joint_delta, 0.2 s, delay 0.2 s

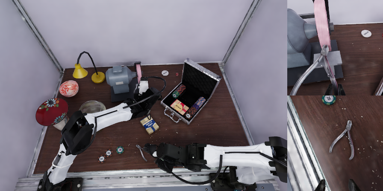R joints 77 84 48 -22 6 10, 95 -57 84, 22 48 -85, 91 -42 0, 35. L joints -54 131 106 -18 -45 -32, 435 -4 138, 87 -1 -49, -3 -100 -3, 9. Camera -90 -2 882, 56 0 -83, -3 -100 -2

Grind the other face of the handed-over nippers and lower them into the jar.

R407611582540448417501 L500500500500500500491
